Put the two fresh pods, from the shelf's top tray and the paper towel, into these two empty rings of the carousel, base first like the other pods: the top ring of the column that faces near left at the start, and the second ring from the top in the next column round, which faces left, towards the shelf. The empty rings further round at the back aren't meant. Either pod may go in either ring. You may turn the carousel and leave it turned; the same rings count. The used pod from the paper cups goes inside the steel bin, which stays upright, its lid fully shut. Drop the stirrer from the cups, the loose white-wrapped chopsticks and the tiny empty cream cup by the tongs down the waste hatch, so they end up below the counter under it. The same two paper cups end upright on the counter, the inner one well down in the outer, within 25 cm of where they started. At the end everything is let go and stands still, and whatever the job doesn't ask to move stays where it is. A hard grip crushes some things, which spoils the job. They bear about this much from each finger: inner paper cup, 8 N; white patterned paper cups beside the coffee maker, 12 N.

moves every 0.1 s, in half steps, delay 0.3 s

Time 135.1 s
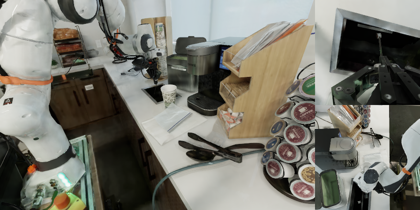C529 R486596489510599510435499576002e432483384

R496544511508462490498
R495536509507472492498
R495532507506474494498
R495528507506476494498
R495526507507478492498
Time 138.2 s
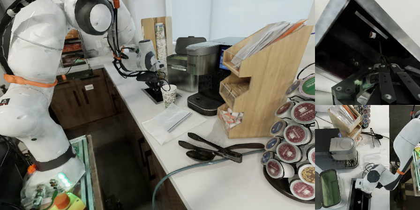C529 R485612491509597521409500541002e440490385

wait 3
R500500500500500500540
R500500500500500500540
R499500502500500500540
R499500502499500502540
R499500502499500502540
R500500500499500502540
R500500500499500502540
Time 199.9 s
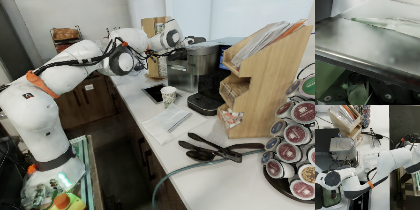C529 R547588512537592510421526555048e445537415

R507484486496506494500
R507488488496506494500e496480501
R505490487497506497500e496480501
R504492489497506497500
R504492489497506497500
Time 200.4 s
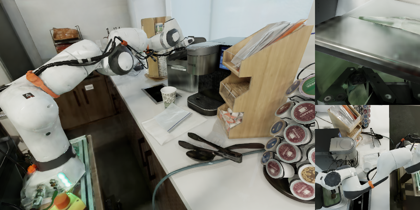C529 R548587512540592508421529555048e445537415

R502494490497506497500
R499502491
R496510494
R497512497
R500510500
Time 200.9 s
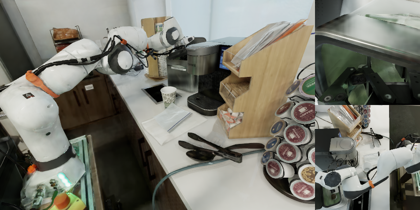C529 R550584511542591507423531556048e445536415

R502506501
R503502503
R503500503e503506499
R501498503
R501498504
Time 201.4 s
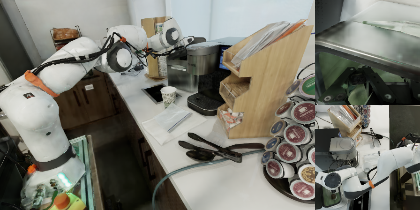C529 R549586510541591505424532556048e444534415

hold
hold
R504498499
R504498499
hold
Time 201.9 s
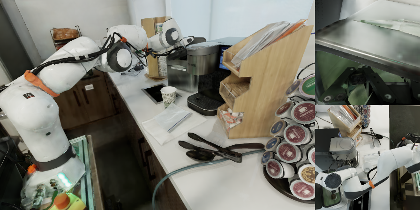C529 R549586510542591505424532556048e444533415

hold
hold
hold
R498506499
R498506499
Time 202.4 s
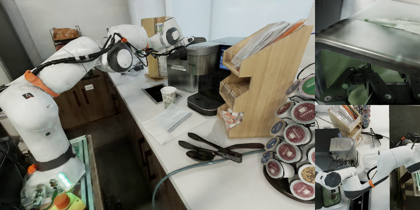C529 R549585510542591506424531557048e444533415

R498506499e499510502
hold
hold
hold
hold
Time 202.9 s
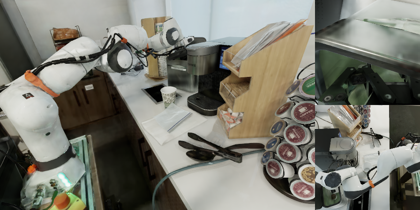C529 R549585510542591506424531557048e444534415

hold
R504494495498502499500
R505492491497504497500
R506488489495504496500e497498501
R509488488496504494500
R507488488494506494500e495492502
R501490492496506494500
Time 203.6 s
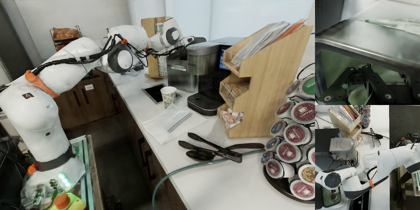C529 R549585509542591505424532556048e445534415

R498494495e496490501
R497496497
R497496497
R497496497
R497496497
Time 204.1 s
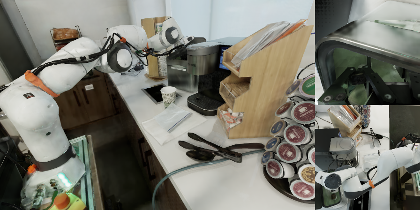C529 R551584508546589501427537557048e444534415

R497496497
R497496497e498490499
R496498499e498490499
hold
hold
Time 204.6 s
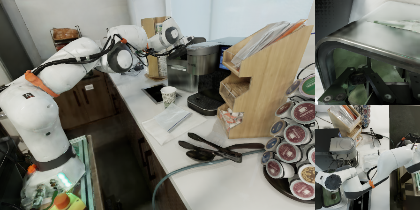C529 R551583507546589500427538557048e444534415

hold
hold
hold
hold
hold
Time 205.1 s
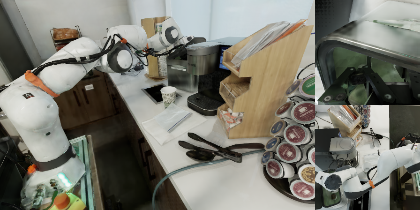C529 R551583508546589501427538558048e444534415

hold
hold
hold
hold
R503498503
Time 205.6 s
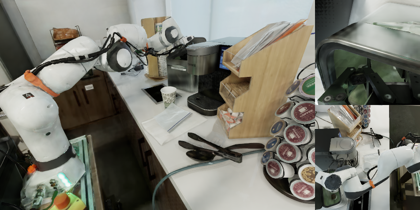C529 R551583507546589500427537558048e444533415

R503500503
R504500499501502496489
R506500496500508494489
R506502494500510489482
R506500494500512489490e489474502
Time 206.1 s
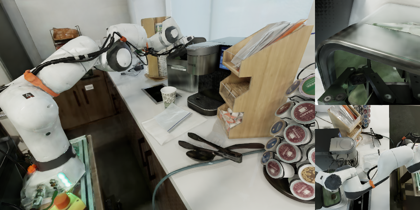C529 R551583507546589500427537558047e444532415

R507500492498512487482
R510498489498514487491
R513498488498514487486
R513498488500514487494
R512498491500510489495
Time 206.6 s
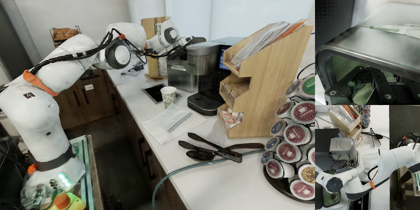C529 R551584506550587497433541562021e443530415

R508498495501506492500
R507496498
R504496499
R504494499
R504496501
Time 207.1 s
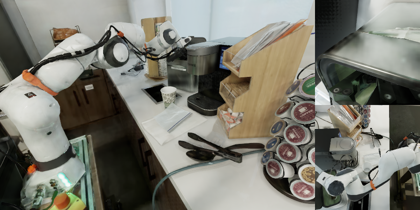C529 R553584504554584493440544567011e442529416

R504498501
hold
hold
hold
hold
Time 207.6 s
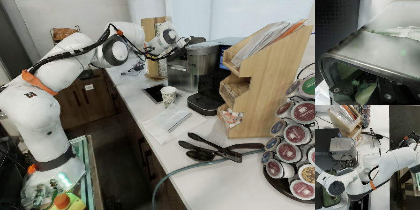C529 R553583504555583492441545567011e441528416

hold
R499500502499498502494
R499500502499498502494
hold
hold
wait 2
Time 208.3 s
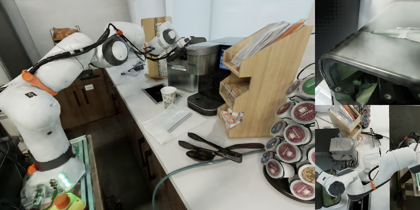C529 R553583504555583492441545567005e441528416

hold
hold
hold
hold
hold
hold
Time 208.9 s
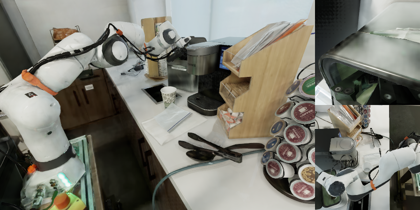C529 R553583504555583492440546566005e441528416

hold
hold
hold
hold
hold
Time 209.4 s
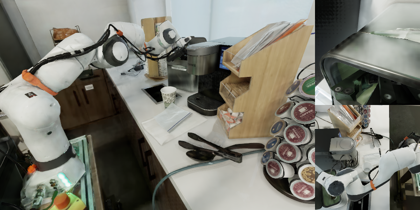C529 R553583504555583492440545566005e441529416

hold
hold
R495498502500496500495
R490494505500492500514
R485490505502488501500
R481486506502486501500
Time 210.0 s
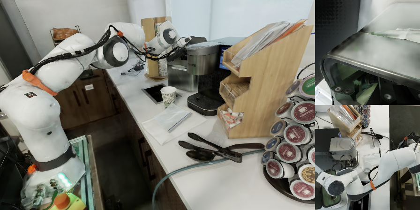C529 R553583504555583492440545566005e442529416

R479486499499490502491
R479486493499494502486
R482488491497496501489
R484492490
R484494492
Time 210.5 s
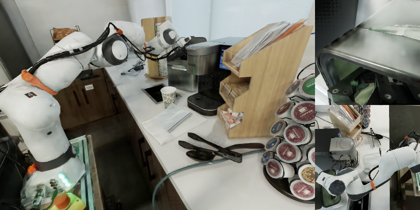C529 R553583506555583496437545563011e441527416

R486496493
R485498488
R487508483
R491524478495500502496
R496536477494502504514
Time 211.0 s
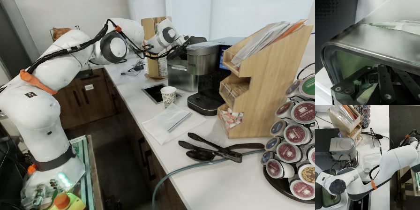C529 R552579508556583499436544563004e440524415

R499538480495502502500
R502530490
R503514497500502500492
R504502501500502500486
R505494504503502499489
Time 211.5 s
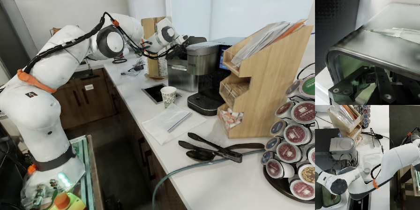C529 R550580505555584497435545561016e439519414

R505494504
R505494504
R505494504
R505496504
R503498503
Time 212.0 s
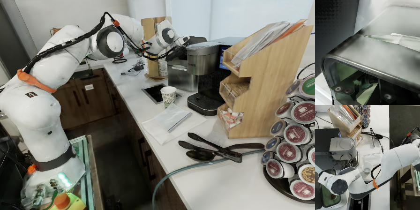C529 R550582505554584497435545562005e439519414

hold
R502504501
R502504501
R502504501
R501504503
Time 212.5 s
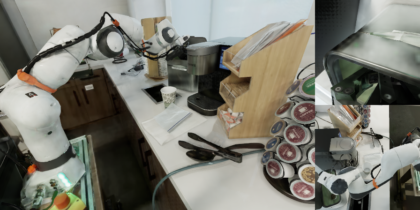C529 R551581505555584497435545562004e439519414

R503508503499498502514
R505510504497496503507
R508514503496494505500
R508514503495492507500
R508516503495490509500
R506514502497490509500
R505514504497490509500
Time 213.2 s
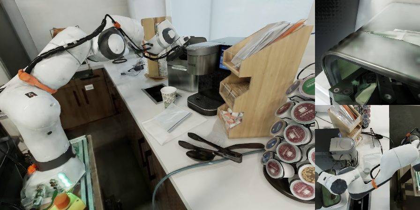C529 R552582505555583497435545562011e440521415

R502514505496490511500
R496512505498490510500
R493508508498492510500e508524501
R491506507499494508500e504514501
R489502507499494508500
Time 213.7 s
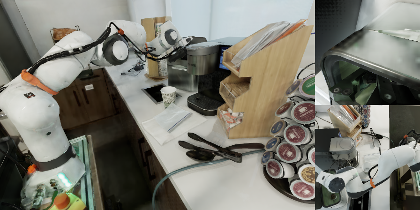C529 R554584505554584497432545558011e442527415

R490504505500496506500
R489504502500496506500
R492502499500496506500
R494500498
R497498497
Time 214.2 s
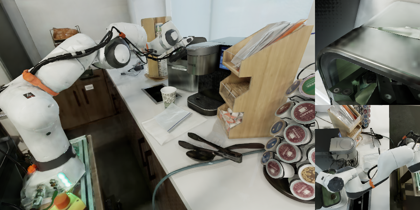C529 R554585506552585498431544557011e443529415

R499498497
hold
hold
hold
hold
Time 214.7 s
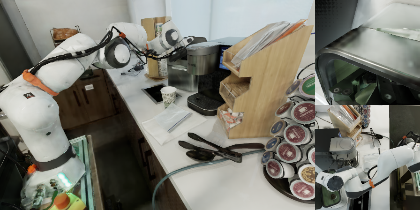C529 R553585506550586499429542556011e443529415

hold
hold
hold
R498498499498502499494
R498498499498502499494
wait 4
R502504501
R504504501
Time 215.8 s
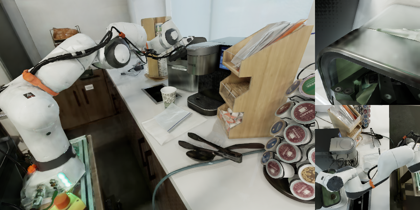C529 R553584506550586498429543556005e443529415

R504504501
R502504501e500498500
Re501496498
hold
hold
hold
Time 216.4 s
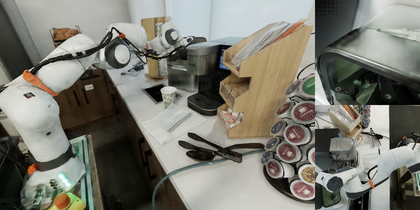C529 R553585506550586498429543556005e443530415

R497494501
R494490500
R496490499
R497490497
R497490497
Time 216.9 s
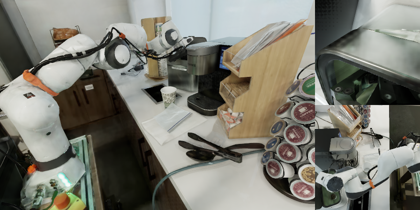C529 R553585506550586498429543556005e443530415

R497490497
R497492497
R497492497
R498494495
R498498495
R498502495
R499504496
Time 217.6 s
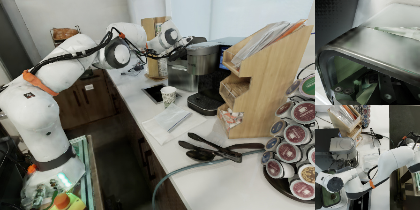C529 R553584506551586498429543556005e443529415

R501504498
hold
hold
hold
hold
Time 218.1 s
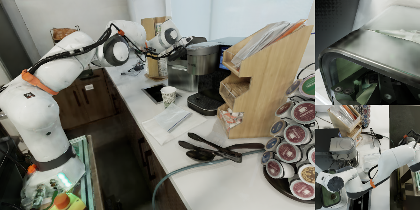C529 R552584505551586498429543556005e442527415

R501502503
R503504503
R503506503
R503508503
R505510504
R505512504
R505512504
R505512504
R505510504
R505508504
R504506506
R504504506
R504500506
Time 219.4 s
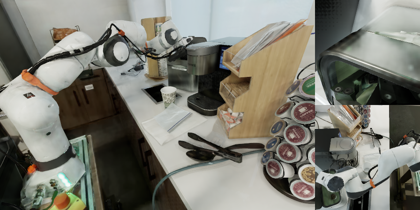C529 R552585505550586498429543556005e443527415

R505498504
R503498503
hold
hold
hold
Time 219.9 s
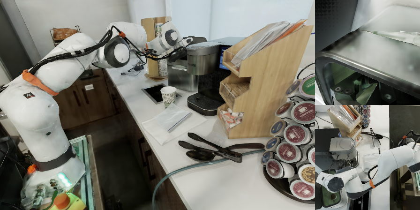C529 R553586506551586498429543556005e443529415

hold
hold
hold
R499500497499500502514
R499500497499500502506
Re499492497
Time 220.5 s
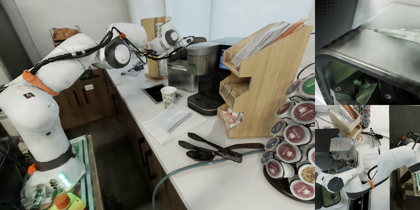C529 R553586506551586498429543556005e443529415

R499500497499500502495e499492497
Re498492499
Re498492499
Re498492499
Re498490499
